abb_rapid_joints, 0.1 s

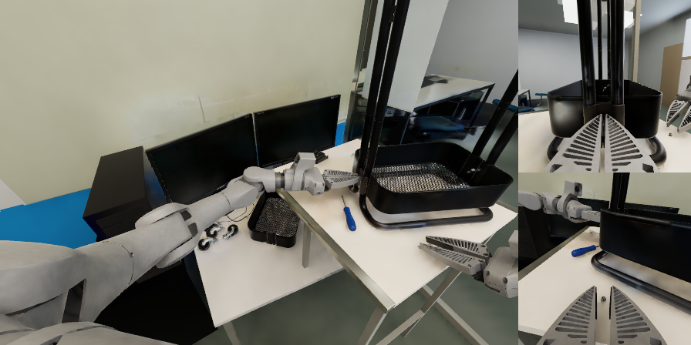R joints -111 -69 30 -106 49 10 33, 462 -294 32, 65 63 -43, 72 -69 8, 23. L joints 6 23 55 -53 -46 -13 -54, 641 -127 107, 22 -97 -7, -98 -22 0, 3. Base. Head 13 36. Camera 46 35 548, 79 22 -58, 20 -98 -9
T_ROB_R: MoveAbsJ [-110.7,-68.8,30.0,-106.1,49.3,9.7,33.2], vmax, fine, tool0;
T_ROB_R: g_MoveTo 22.6;
T_ROB_L: MoveAbsJ [6.1,22.9,55.1,-52.7,-45.5,-13.5,-54.1], vmax, fine, tool0;
T_ROB_L: g_MoveTo 2.7;
Set_base [0.0,0.0,0.0];
Set_head [12.8,36.3];

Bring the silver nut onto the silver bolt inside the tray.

T_ROB_R: MoveAbsJ [-108.9,-67.8,28.8,-106.1,51.4,7.7,34.2], vmax, fine, tool0;
T_ROB_R: g_MoveTo 23.6;
T_ROB_L: g_MoveTo 3.2;
Set_base [-0.1,0.0,0.0];
